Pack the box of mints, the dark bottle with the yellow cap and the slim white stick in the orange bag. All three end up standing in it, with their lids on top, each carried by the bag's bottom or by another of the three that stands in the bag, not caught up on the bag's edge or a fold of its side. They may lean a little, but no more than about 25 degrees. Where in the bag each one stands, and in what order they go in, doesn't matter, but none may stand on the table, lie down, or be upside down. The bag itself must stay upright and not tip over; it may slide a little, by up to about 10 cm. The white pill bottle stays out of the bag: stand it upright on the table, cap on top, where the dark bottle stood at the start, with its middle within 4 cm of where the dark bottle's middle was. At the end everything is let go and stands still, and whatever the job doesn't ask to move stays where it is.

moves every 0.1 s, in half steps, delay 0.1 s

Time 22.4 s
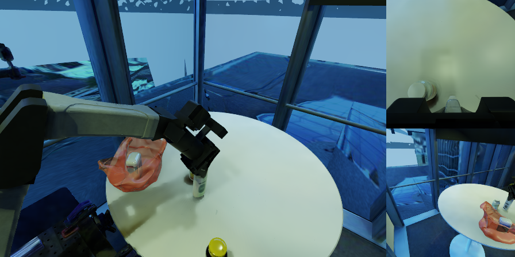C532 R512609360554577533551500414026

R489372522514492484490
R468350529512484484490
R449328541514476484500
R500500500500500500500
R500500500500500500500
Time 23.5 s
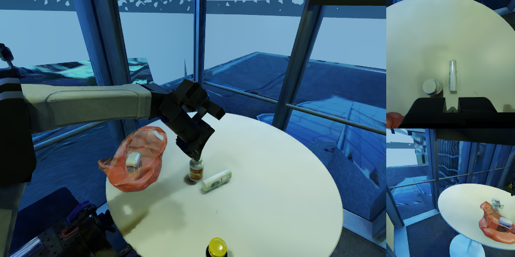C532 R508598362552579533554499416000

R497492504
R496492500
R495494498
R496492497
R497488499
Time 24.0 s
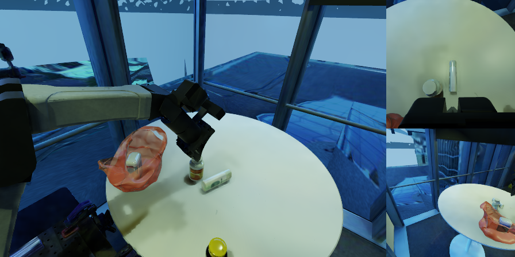C532 R508599362552579533554499416000

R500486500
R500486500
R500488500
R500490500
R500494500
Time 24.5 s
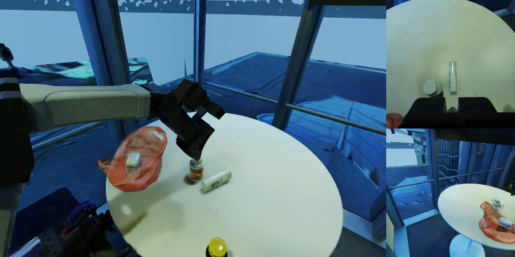C532 R508597362553578534554499416000

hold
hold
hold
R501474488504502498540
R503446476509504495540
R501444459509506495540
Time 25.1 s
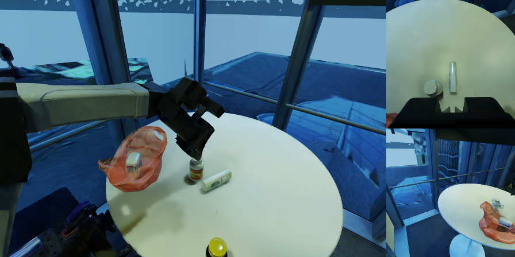C532 R508596361553578534554500416020

R504454444509508495540
R503480426504510500526
R502502419501510502514
R501512418499510503500
R501508418501508502500
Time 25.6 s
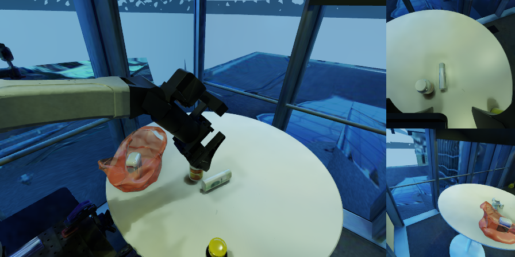C532 R509588347559574532546501411075

R503502417500506500500
R503500417502506499500
R503502417500506500500
R501506418500506500500
R501508420500504500500
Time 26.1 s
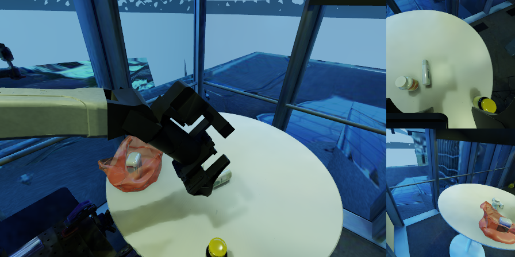C532 R510588327563574525536501407075

R500510419500504500500
R501510418500504500500
R502510419498504501500
R502514427498502501500
R501516438498502501500
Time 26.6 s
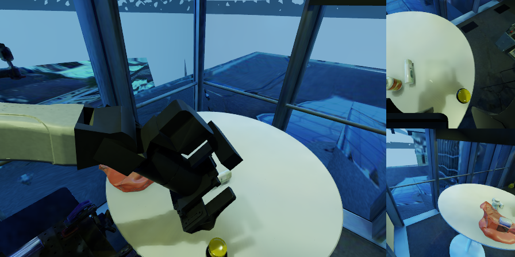C532 R510589310565573520528501404075

R500516462
R502526483500496504500
R504534495499494507500
R504540498498494510500
R504540498498494510500
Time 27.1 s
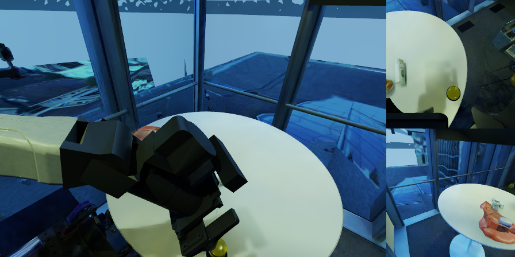C532 R510591303566573518526500403075

R506546499498494510500
R507550501499496512500
R505554502499496512500
R504554500499496512500
R504554500499496512500
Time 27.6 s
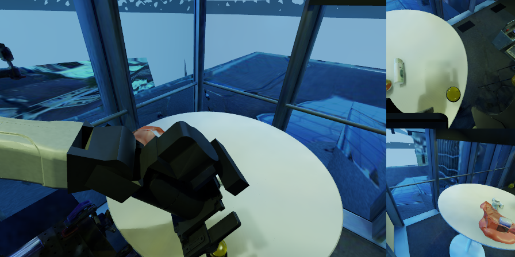C532 R511594303566573518527500404075

R504552500499496512500
R504548500498496510500
R502542499498496510500
R502538499498496510500
R502536499498496510500
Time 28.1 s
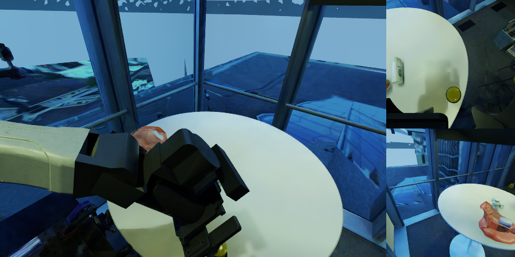C532 R512596303565574518527501404075

R502536499498496510500
R502536499498496510500
R502528499499498507500
R500516500
R500504500
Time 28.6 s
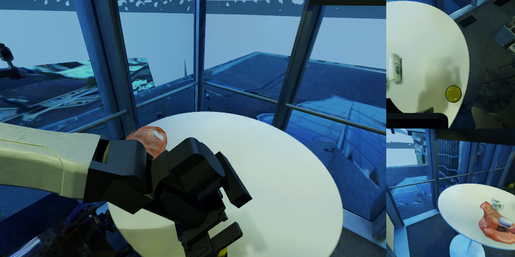C532 R512600303562576519528501404075

hold
hold
hold
R515506503
R530512505499500498500
R540524506
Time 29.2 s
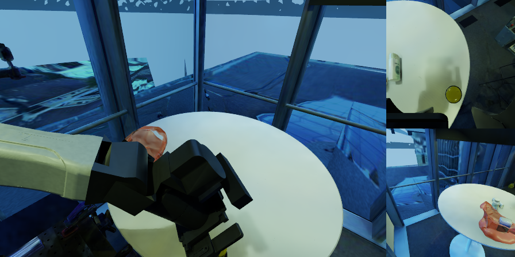C532 R513602304561577519528501404075

R545522508
R537504505
R527500504
R522498504499500494500
R519504501
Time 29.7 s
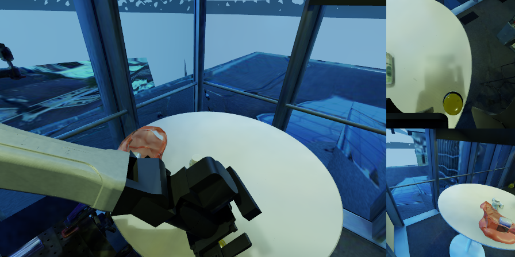C532 R517609304561577519528501404075

R512514501
R509514500
R502516499
R499520498
R497524499497500504500
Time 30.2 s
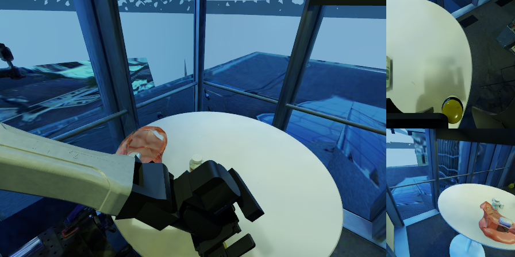C532 R519611305562576519528501404075

R499522498
R499514498
R499508498
hold
hold
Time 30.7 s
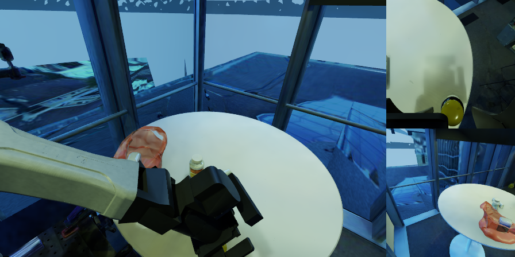C532 R519614305561577519529501404075

R499502498499502503460
R499502498499502503460
R500502500500502500460
R500498500500502500463
R500498500500502500466
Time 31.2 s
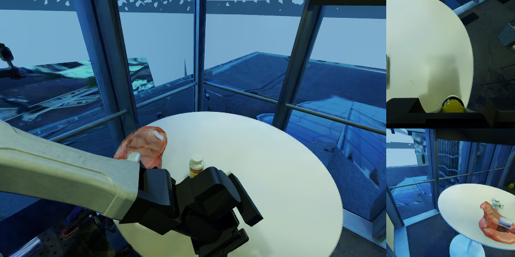C532 R519614305561577519529501404035

R500498500500502500466
R500498500500502500466
R505470502502500495490
R512440505502500490490
R511400512503498485490
R514362522504496478490
R502332542506490472490
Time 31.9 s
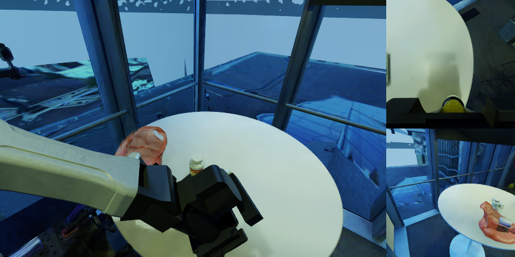C532 R517612304557580518529501404035

R505350538506492472490
R489352551506488474490
R469372564506484481490
R449376579505480484490
R451382587506478481490
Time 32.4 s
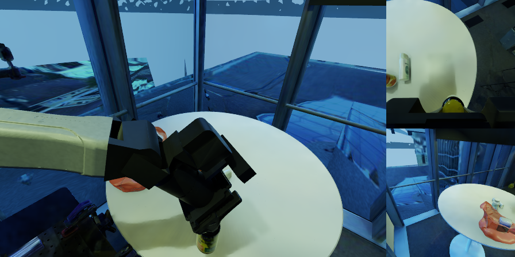C532 R512595313559578523536500407035

R455390581509480479490
R458402570508482482490
R456416566508484485490
R455420569508482485490
R452420571509482484490
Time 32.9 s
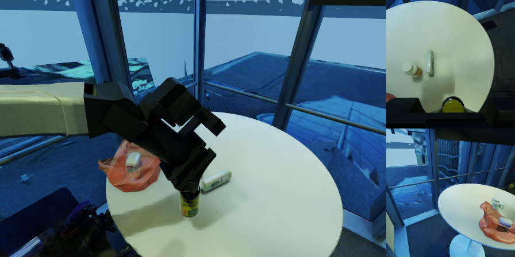C532 R501586328555577532550500413035

R452422571510482485490
R451424574510482485490
R452428571510482485490
R453442573508482489490
R455456574507482492490
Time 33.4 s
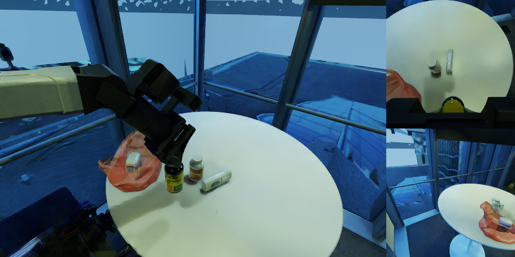C532 R489582344549577540563500423035

R460466574506484494490
R460472574506484494490
R456474575504482495490
R455470576504482495490
R454466579506482494490
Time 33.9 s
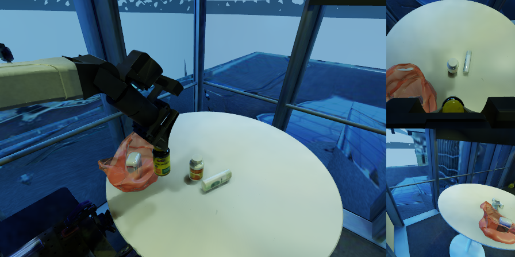C532 R479581359543578546574500432035

R454464579508482494490
R452468576509482495490
R452470576507482496490
R450472576507482496490
R448472577509482495490
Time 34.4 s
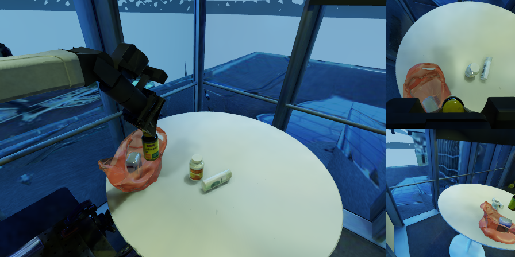C532 R469580374536577552582501443035

R448472577509482495490
R448472577507480496490
R450472576507480496490
R450478572507482496490
R455478565508484498490
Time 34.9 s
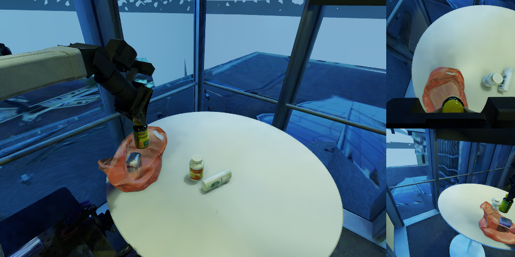C532 R459580387529577557589501454035

R468478546508488498490
R483490527506492499490
R490498515504496498490
R490504512502496499490
R489508508
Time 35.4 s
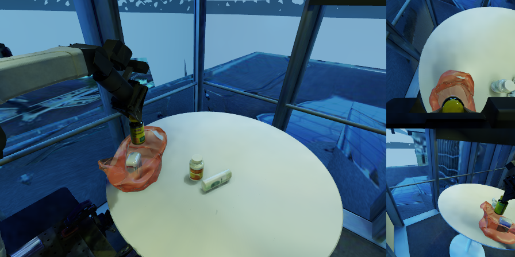C532 R454581393526577558591501459035

R491514509
R493514513
R494514514
R494514514
R495516512
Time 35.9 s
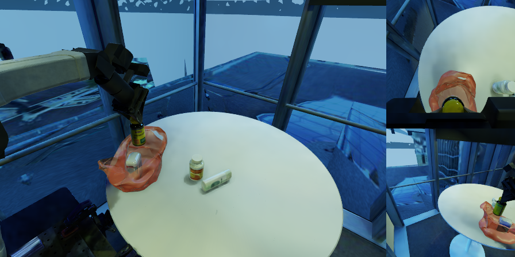C532 R454585394525577558591501459035

R495514512
R494508510
R493502508
R492498506
R492498506
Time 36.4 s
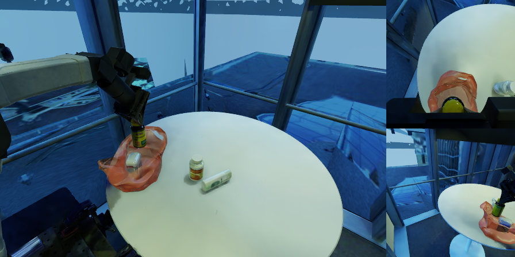C532 R454587395525578558591501459035

R492498506
R492498506
R494496506
R495496503
R498496501
R498496501
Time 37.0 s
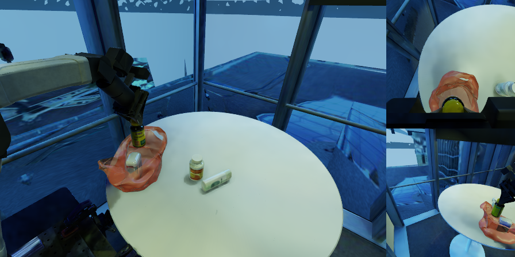C532 R454587395525577558592501460035

hold
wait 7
R500510500
R498524501
R495538498502502499490
R494542497504502500490
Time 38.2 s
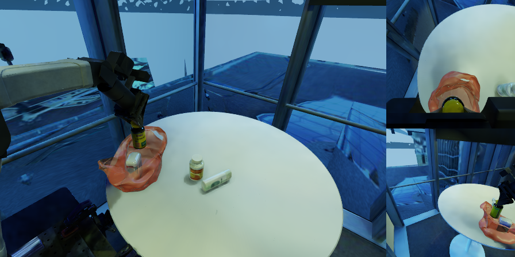C532 R454592397525577559592501460035

R494550494502502499490
R496546493500502500490
R500524496
R501520497
R502524499
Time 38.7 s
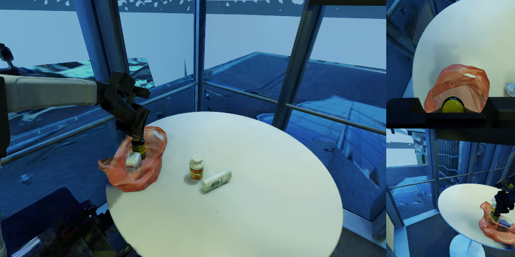C532 R453604396524577559592501461035

R501528497
R500524496
R502518499
R502518499
R502518499
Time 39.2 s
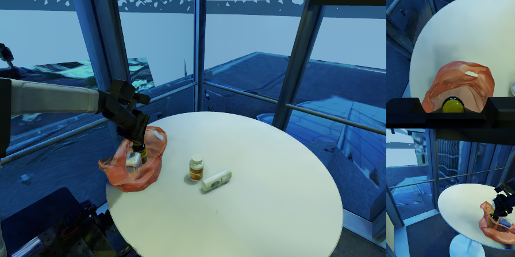C532 R452609396525577559592501461035

R501520497
R501522497
R501524497
R502518499
R501516497
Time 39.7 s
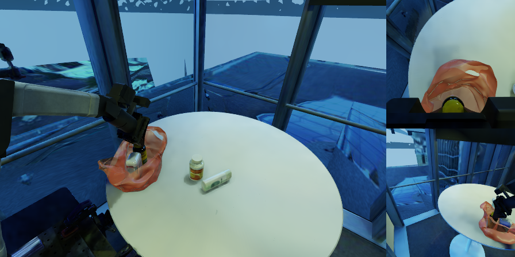C532 R452612396525576560592501461035

R502514499
R502512499
R502512499
R502512499
R502512499
R502512499
R502508499
hold
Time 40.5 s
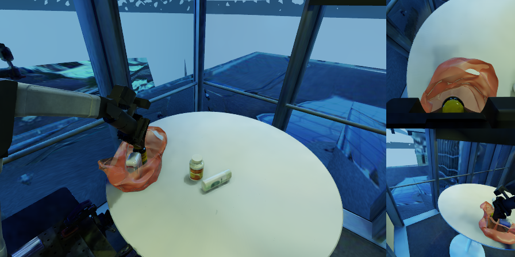C532 R453613396525577559592500460035

hold
hold
R500500500498502501517
R500500500498500501517
R501498502500500500516
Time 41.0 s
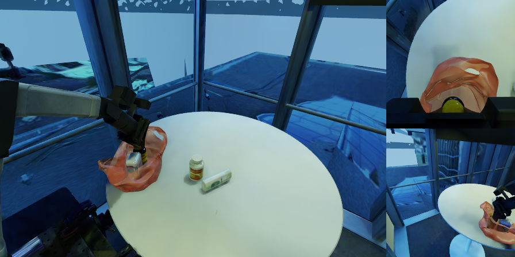C532 R453613396526577559591500460051

hold
hold
hold
hold
R501496502
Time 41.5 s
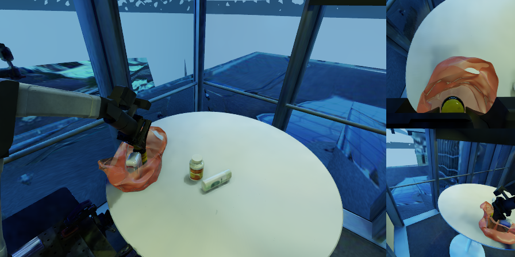C532 R453614396525577558591500460050

R506468511506500499500
R512440518510502497500
R518420517513502495500
R523416508515504494500
R529418491513506495500
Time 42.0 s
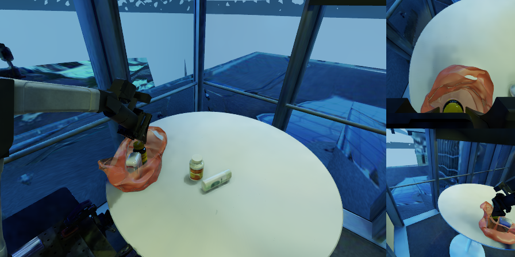C532 R454607398526575560591500460050

R538408482513508495500
R564422475512512496524
R580440476510514497524
R575466476506514499512
R576476473504512498500
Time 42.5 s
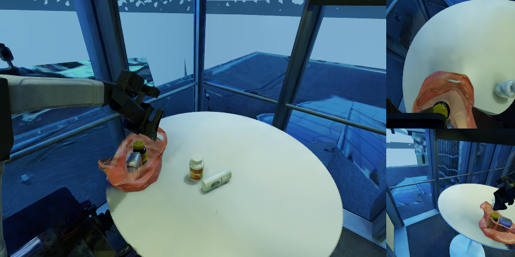C532 R465600394532575558587501451075

R574486472504512498500
R580492471504512498500
R585500468502514499500
R586500470502512499500
R584498471502512499500
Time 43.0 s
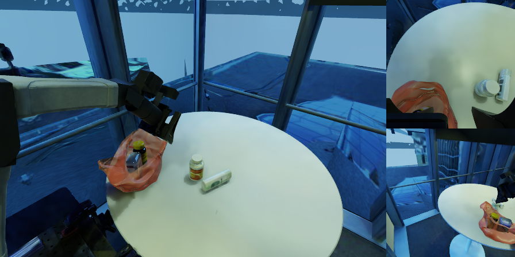C532 R480599388539574555581501441075

R583498469504512498500
R583498469504512498500
R583500469502512499500
R581502473501512497500
R568502475501510497500
